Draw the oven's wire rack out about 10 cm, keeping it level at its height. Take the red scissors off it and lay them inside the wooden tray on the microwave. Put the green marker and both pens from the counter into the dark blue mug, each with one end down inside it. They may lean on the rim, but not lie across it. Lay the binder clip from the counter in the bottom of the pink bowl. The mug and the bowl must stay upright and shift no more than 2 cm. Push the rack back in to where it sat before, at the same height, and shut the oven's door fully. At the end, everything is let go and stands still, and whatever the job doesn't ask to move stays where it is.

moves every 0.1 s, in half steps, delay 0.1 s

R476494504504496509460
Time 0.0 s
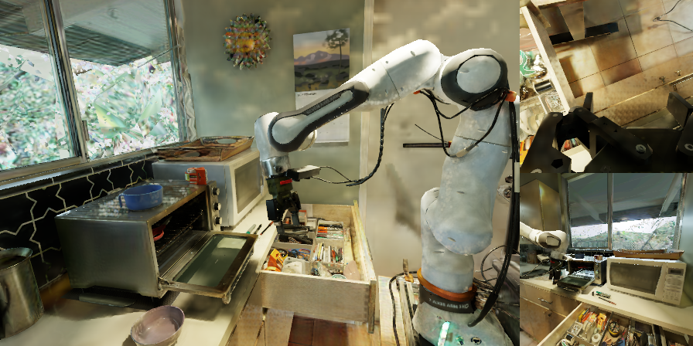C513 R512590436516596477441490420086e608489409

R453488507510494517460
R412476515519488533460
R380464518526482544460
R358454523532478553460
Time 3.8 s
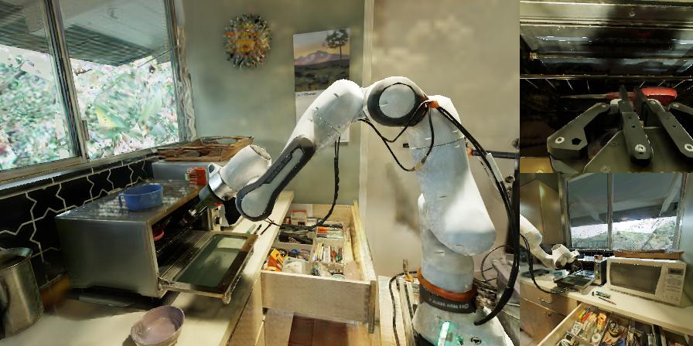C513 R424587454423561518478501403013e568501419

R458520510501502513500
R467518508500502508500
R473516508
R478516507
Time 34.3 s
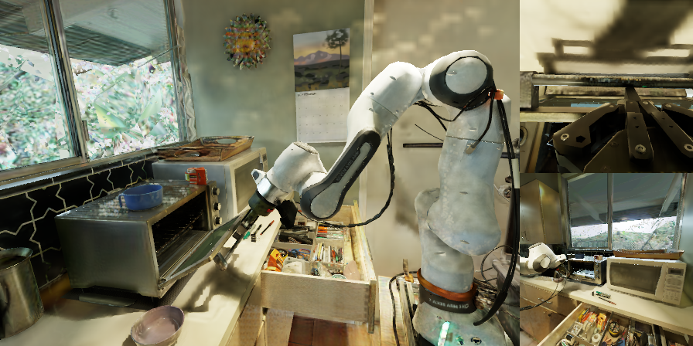C513 R468590443441579515476501403000e602489413

R426410509495500488500
R419416511496500491500
R412428515498500491500
R404440522498500491500
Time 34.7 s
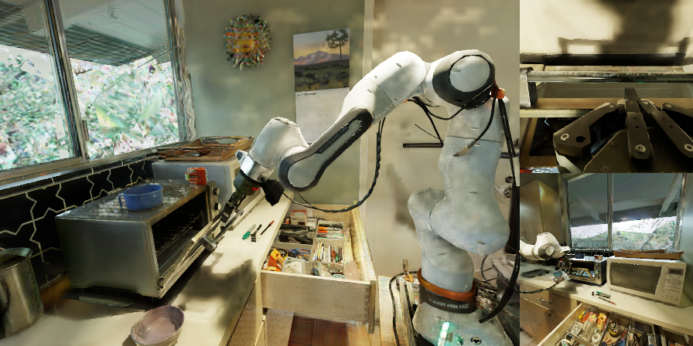C513 R458576444446583513476499403000e601489414

R402456523498500491500
R402466523500500492500
R412478522502500492500
R423484520501500494500
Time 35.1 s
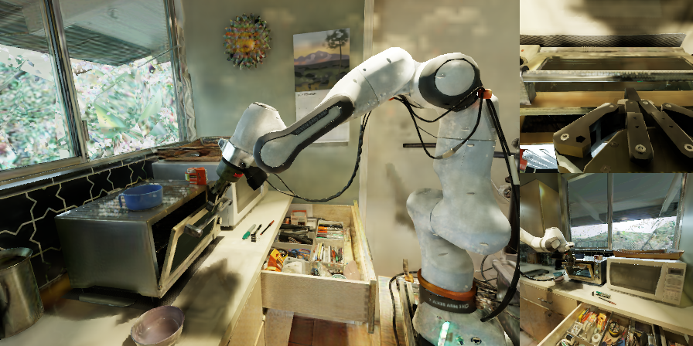C513 R447571446449585511476499403000e593491414

R432488518
R438490518501500494500
R447494516501500494500
R451496515
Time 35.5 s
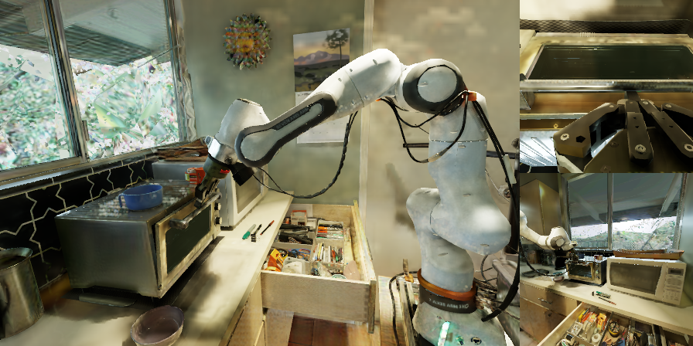C513 R440569448450586511477499403000e585492413

R464498514
R475500510
R485502509
R490500508
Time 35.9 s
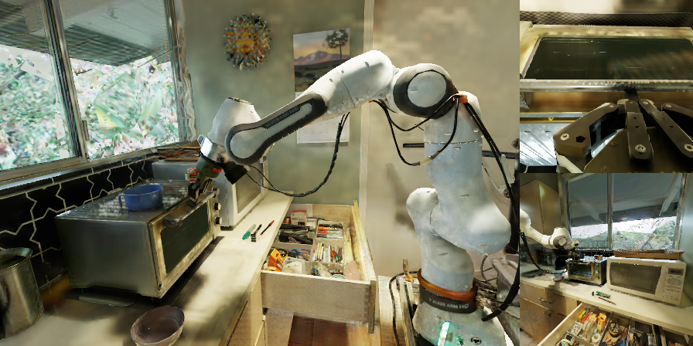C513 R437569448451586511477499403000e582493413

R492498508
R492496508
R492496506
R493498502
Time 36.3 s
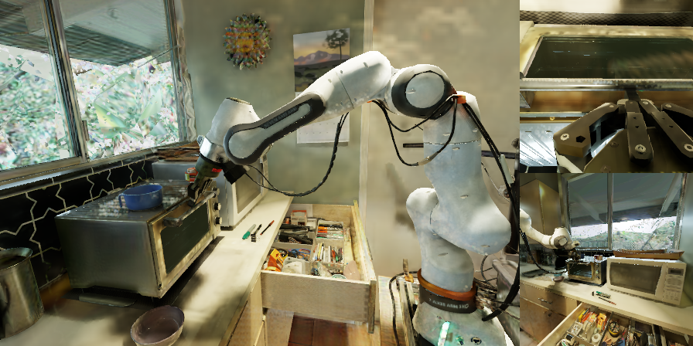C513 R436569449451586511477500403000e581494413

R496500499
hold
hold
hold
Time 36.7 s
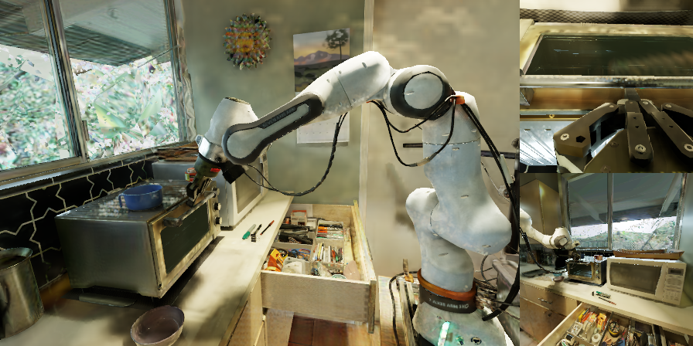C513 R436569449451587512477500403000e581494413

hold
R511474498
R520450495
R546434507497502495540
R571424520496502491540
R608458555495504480539
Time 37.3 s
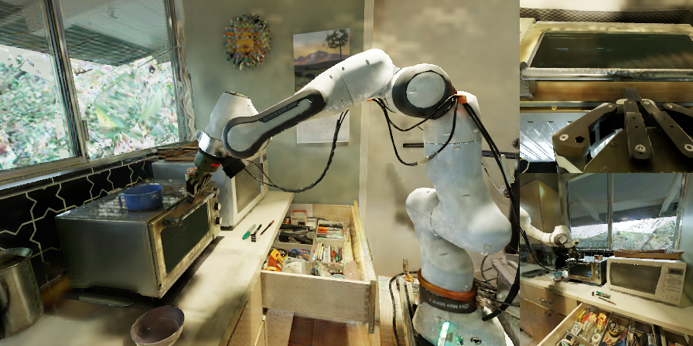C513 R440562451454588510476498403016e584493414

R634494584495504470530
R642536609494502466521
R640564619495502464511
R626588617494502466500
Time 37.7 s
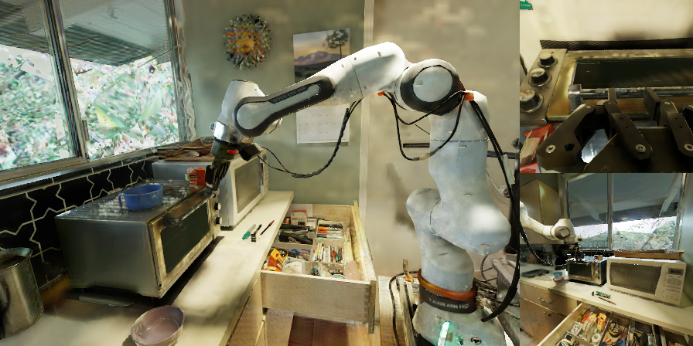C513 R457564465468594508474499403042e588492416

R614602613492502465500
R597616610492502467500
R585624614491502469500
R574626611493502469500
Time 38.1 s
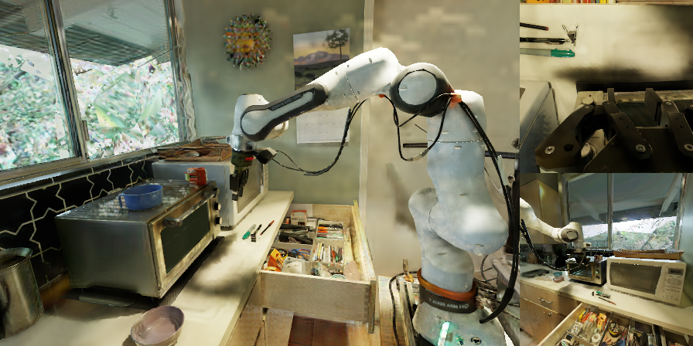C513 R474579482485599503472499404041e585493419

R565624611493502469500
R544618591496502476500
R523614576496502483500
R500602549498500489500
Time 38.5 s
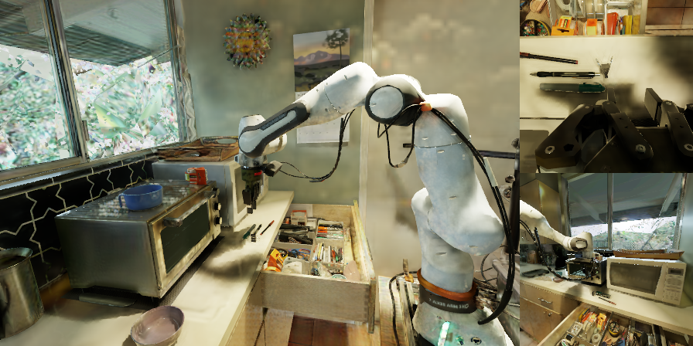C513 R483597496498600500471499404041e575498423

R486592532
R480570522
R480552516
R486530515
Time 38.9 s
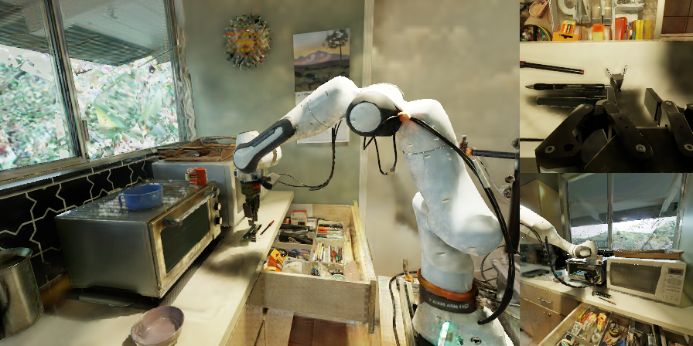C513 R482609498502600499472499404041e567503424

R490514514
R495504513
R495502511
R496504509
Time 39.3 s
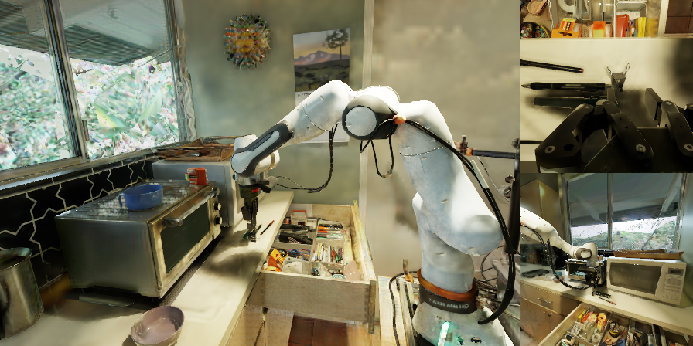C513 R481610499502600499472500404041e565504425

R498504508
R501504504
hold
R502502499
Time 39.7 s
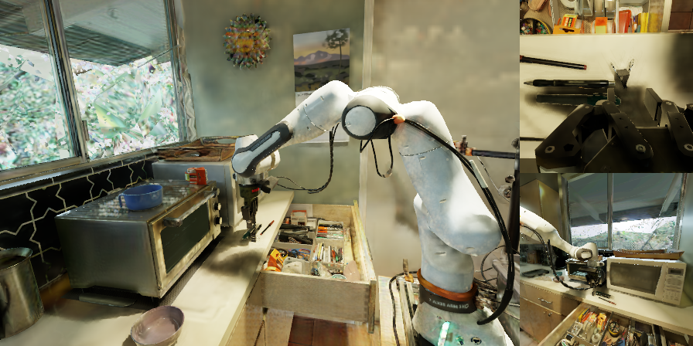C513 R480611500500600500471500404041e565504426

R503502497
R503502497
R505502497
R505500497
hold
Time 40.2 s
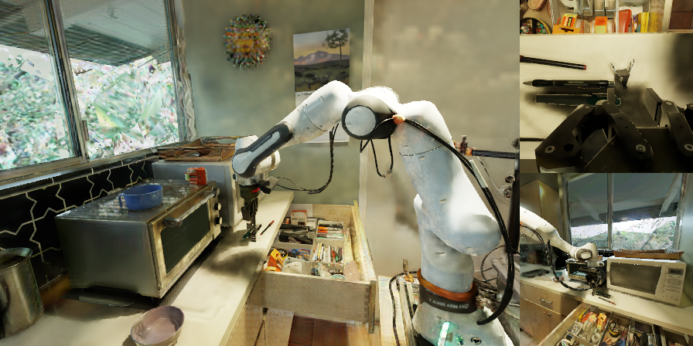C513 R480611500500600500471500404041e565504426

hold
R500496498
R500496498
R505508497500492500500
R509522498500482500500
R509532496500476500500
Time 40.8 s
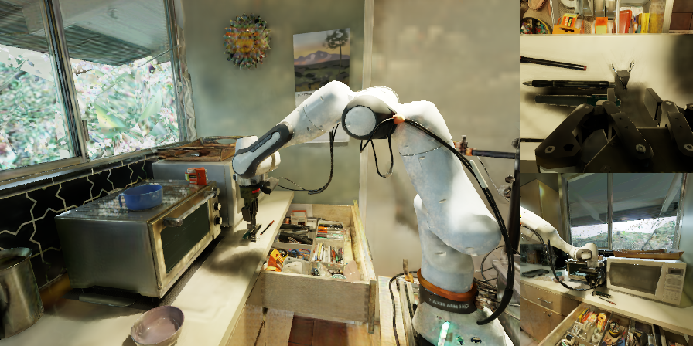C513 R481612500500600500475500403041e565504426

R509538496500476500500
R507542498500484500500
R504546501500490500500
R501544504
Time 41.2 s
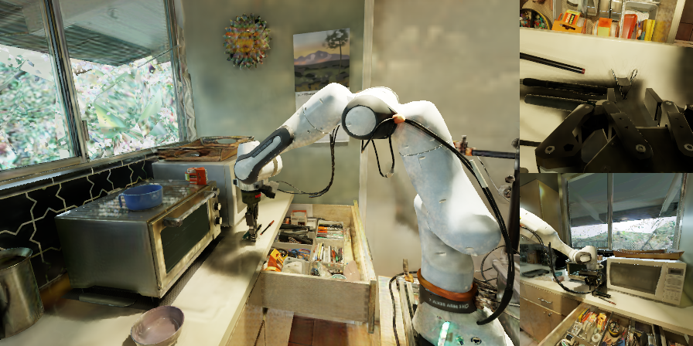C513 R482617499500600500484500401041e565504426

R499542506
R496532507
R494522507
R492514506498502501460
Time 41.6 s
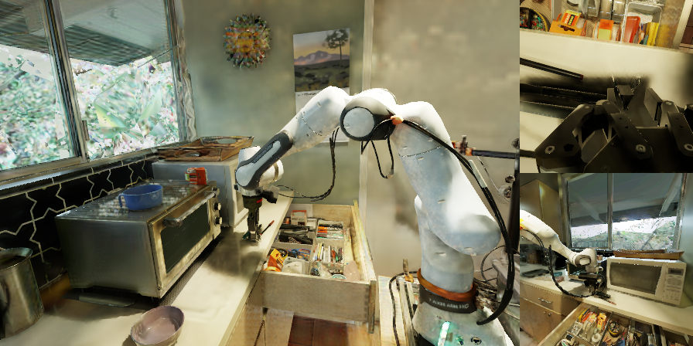C513 R483622499500600500486500401040e564505426

R492510506498502501460
R494508507498502500461
R494506507500500500471
R495504505500500500475
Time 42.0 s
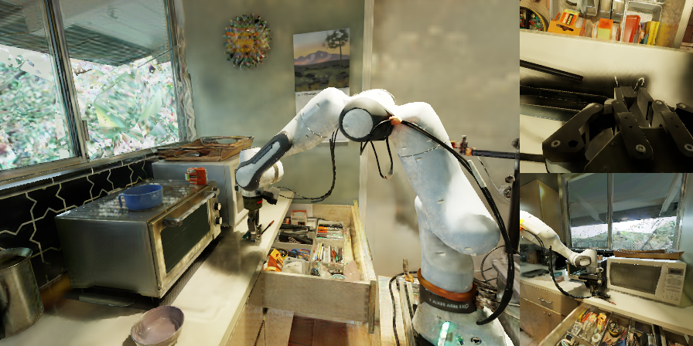C513 R483622499500600500485500401025e563505427

R495504503500500498475
R498504501500500498475
R498504501
R500504498
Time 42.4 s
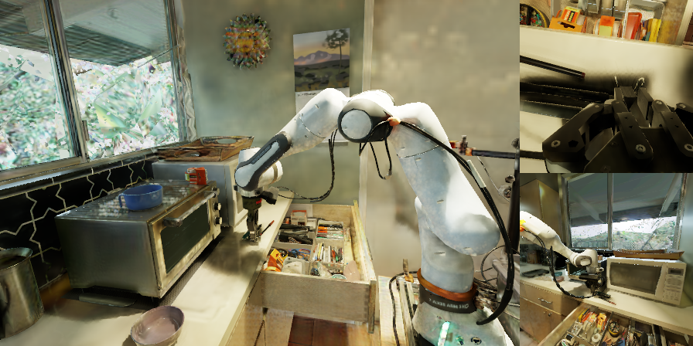C513 R481622500499600500485500401025e563506427

R502504499
R505504497
R505504497
R505504497
R505504497
R505504497
R505504497
R505504497
R505504497
R505504497
R505504497
R505504497
R505504497
R505504497
R505504497
R505476497
R505450497
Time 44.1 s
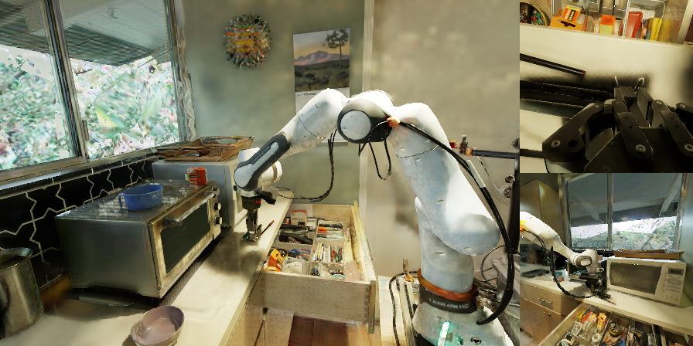C513 R481622499500600500485500401025e563506427

R506422460
R505396427
R506396376
R511408336
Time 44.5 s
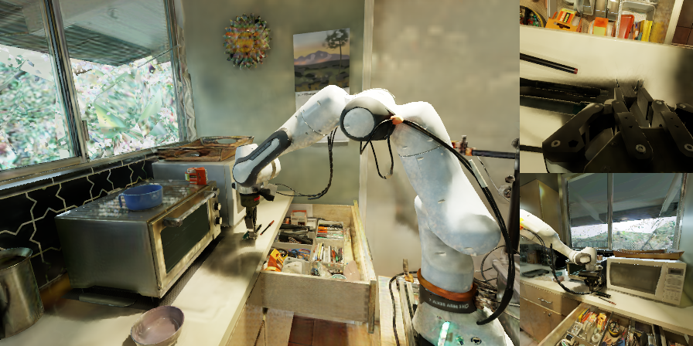C513 R480615493502600499485499401025e566503424

R514432310503500503490
R516448302503498503490
R507460304508494502490
R499464312510490502490
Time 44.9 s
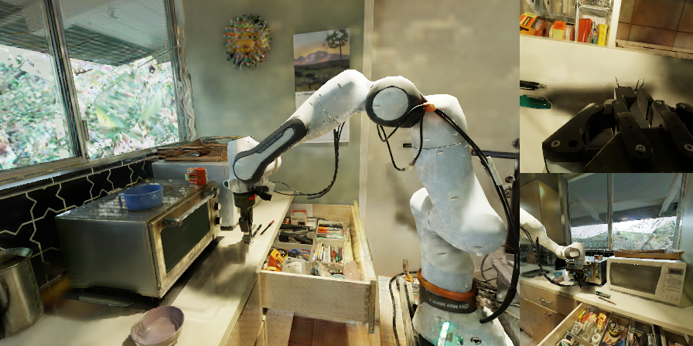C513 R478609465504600500487500401025e575497417

R487468320514488503490
R479470324514486503490
R474472329514486503490
R474472331514486503490
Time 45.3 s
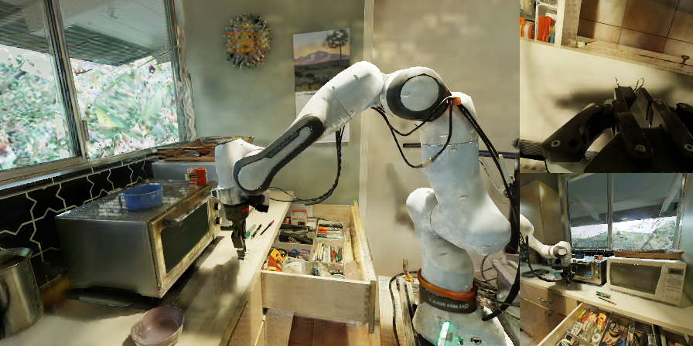C513 R473608432505600506496506400025e578495411

R473472335516486502490
R468470338516488500490
R461468338516488500490
R455470341516488500490
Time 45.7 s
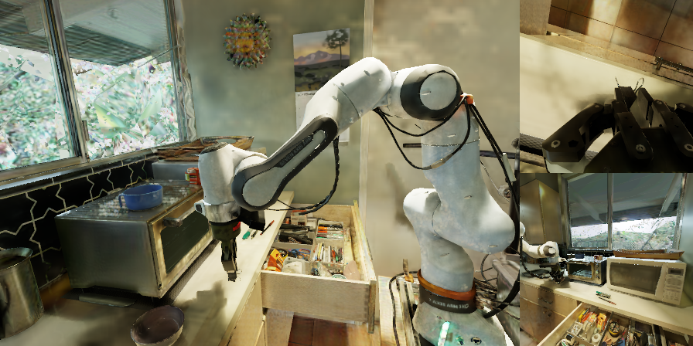C513 R469607404505599511504511401025e576496404

R434474350517486498490
R415476358519486498490
R372480401515492499490
R336484439512496501490
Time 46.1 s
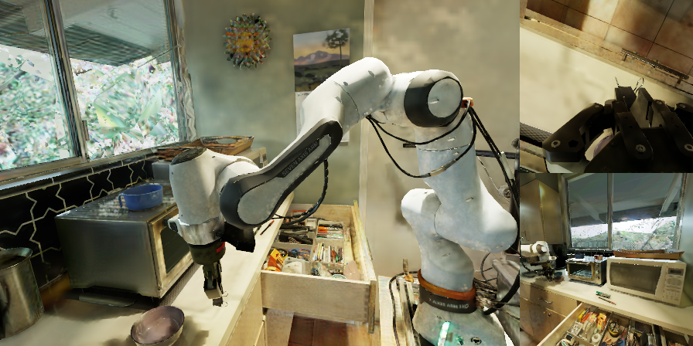C513 R461605383506599516512515402025e567502398

R314488485510500502490
R306490510508502502490
R338516516
R370538509
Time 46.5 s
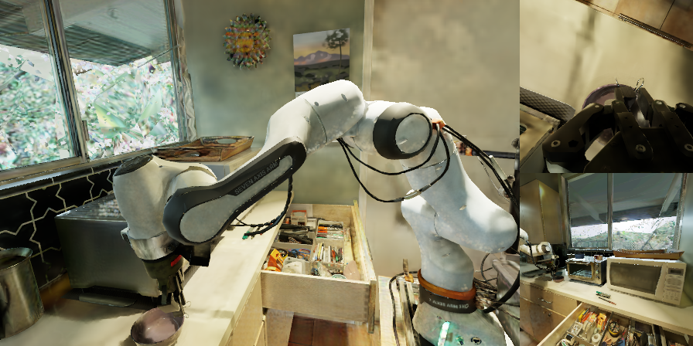C513 R436609383506598520511519402025e549518392

R416550500
R450552492
R472532489
R478512488499498506490
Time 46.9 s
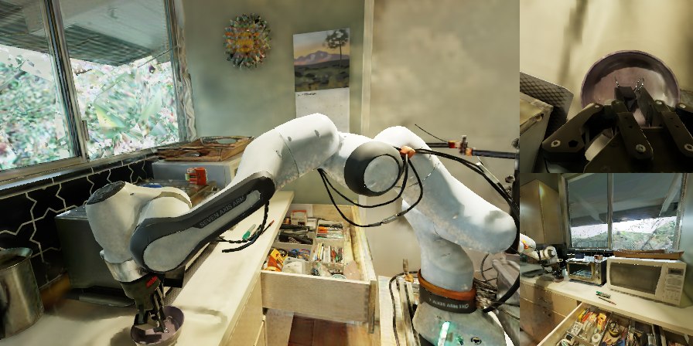C513 R431621383509597521511520403025e541529391

R478488490496498507490
R482486491496498507490
R482486491496498507490
R482486491496498507490
R482486491498498508490
R482486491498498508490
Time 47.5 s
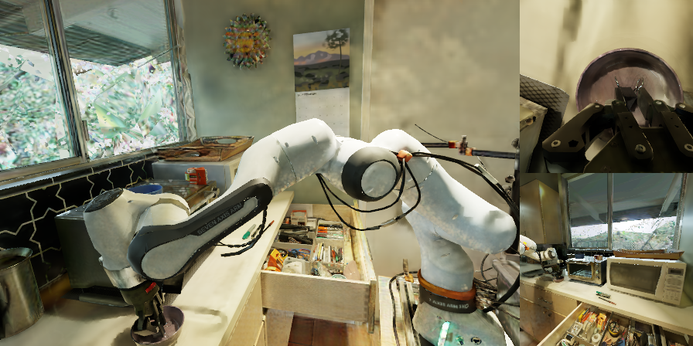C513 R429621383507598521511520403024e540530391

R485486494499498506490
R491488496
R496488499
R498490500
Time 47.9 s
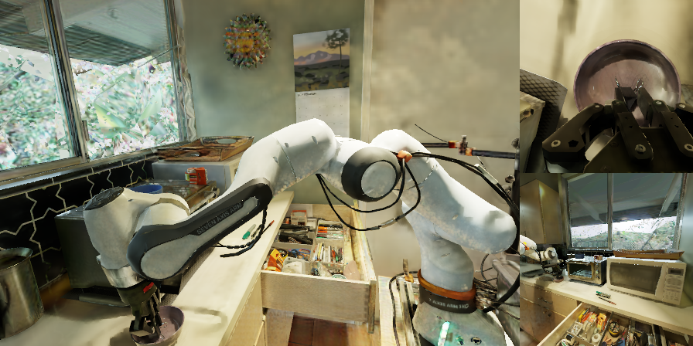C513 R428620382505598520511519402024e540530391

R502494500
R504496501
R504498501
R504498501
R504498501
R504498501
R503498503
R503498503
R503498503
R503498503
R503498503500500500514
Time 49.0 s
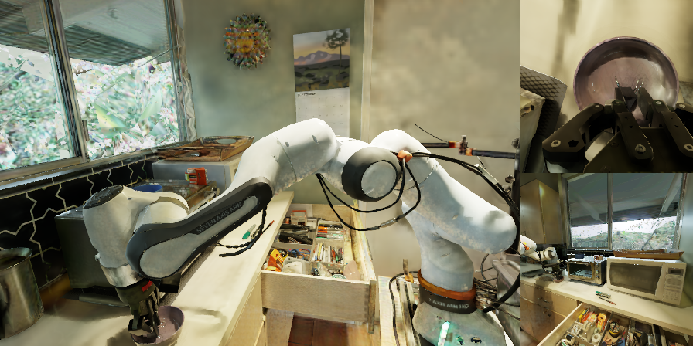C513 R427620382505598520511519403024e540530391

R503498503500500500514
R503498503500500500514
R504498501500500500508
R504498499
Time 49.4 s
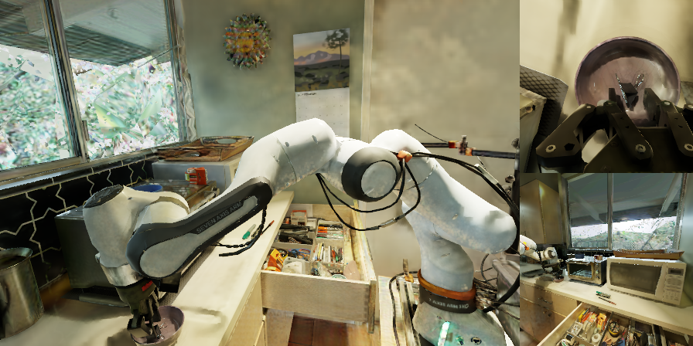C513 R427619382505598520511519403038e540530391

R504500499
R504500499
R504500501
hold
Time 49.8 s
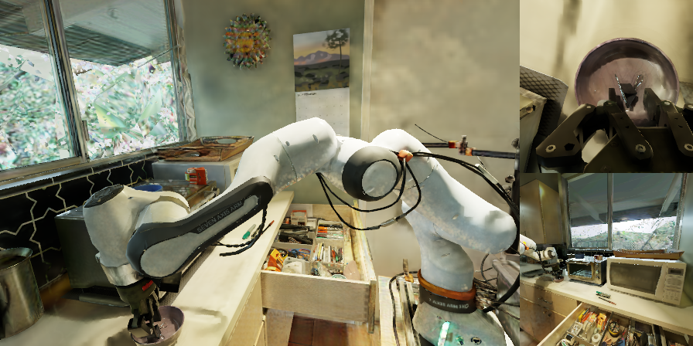C513 R428619382505598520511519403038e540530391

hold
hold
R502474499
R505446497
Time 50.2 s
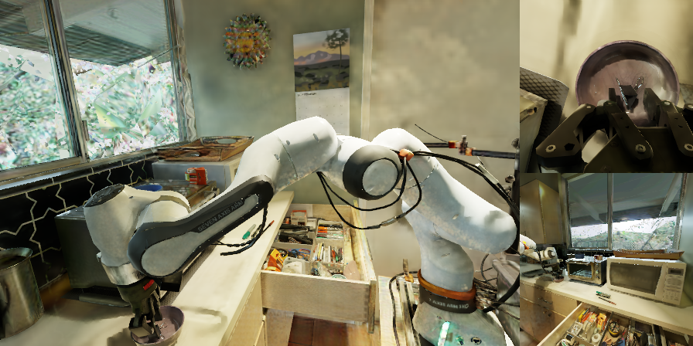C513 R428619382505598520511519403038e541528391

R526412502500500500487
R550388506500500498487
R600408522501500496490
R595442523
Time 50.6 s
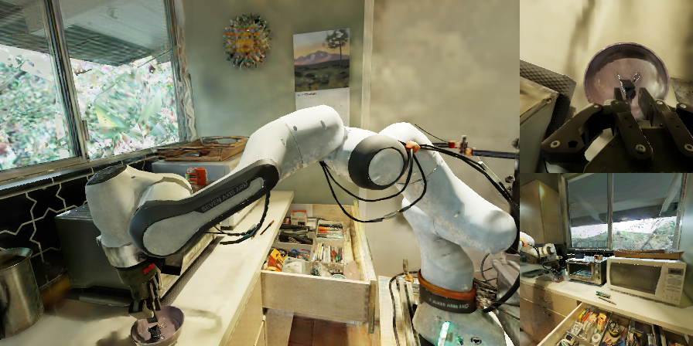C513 R431606382503598519511519402025e546522392

R631474538
R642494566502494499500
R657502592502490500500
R644502628498474501500
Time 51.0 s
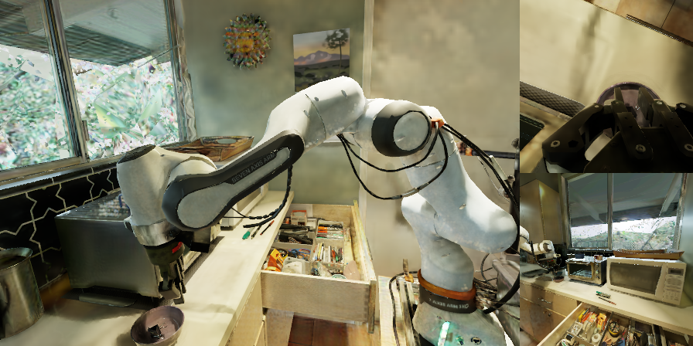C513 R451603392507598518513517402025e561506398

R623498652493462502500
R596496672490452506500
R575496679490450506500
R564496676490448506500
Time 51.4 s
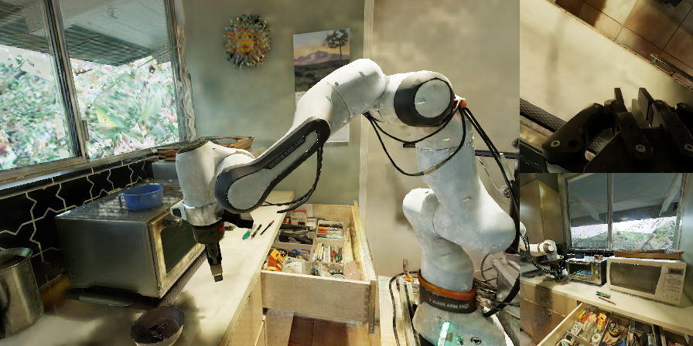C513 R465604415504599514530513406025e574497405

R553496670490448506500
R546496664488448505500
R540494662488448505500
R536494665488448505500
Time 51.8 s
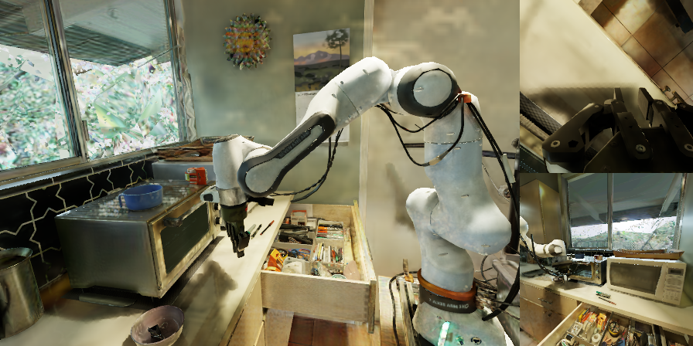C513 R475605442501600509553507416025e583493413

R531494666488448505500
R528494670488448505500
R526494673490448506500
R521496676491448504500
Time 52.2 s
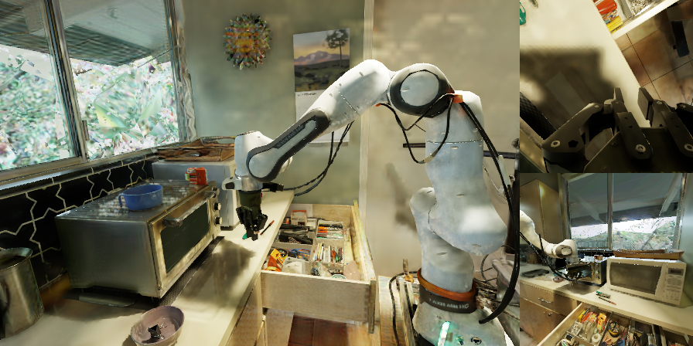C513 R485605468498600500573502431025e585493418

R515498681493448502500
R514504685492450500500
R512512686492454498500
R510520686497468497500
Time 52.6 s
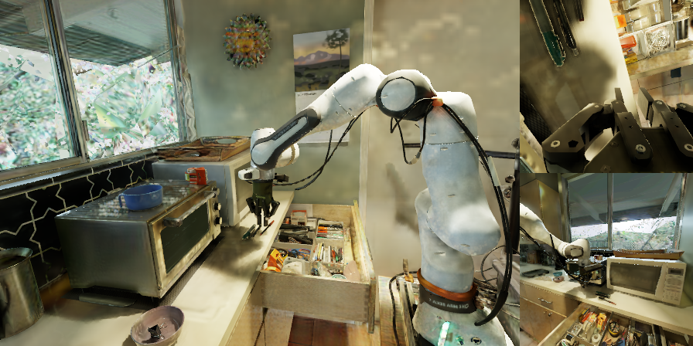C513 R493605494495600494587502450025e581496424

R511530684499480496500
R506534668499488494500
R501536655499492494500
R489544621499494496500
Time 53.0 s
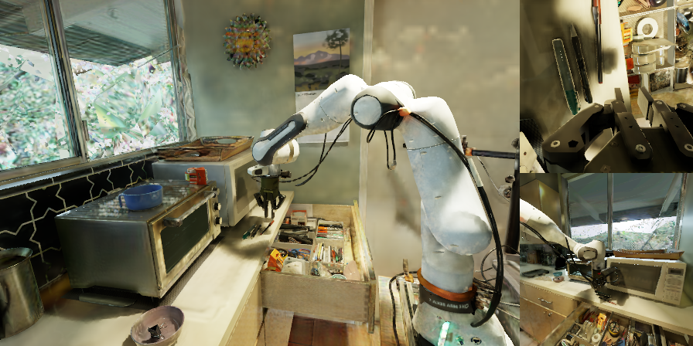C513 R500609518496600494590501456025e573502433

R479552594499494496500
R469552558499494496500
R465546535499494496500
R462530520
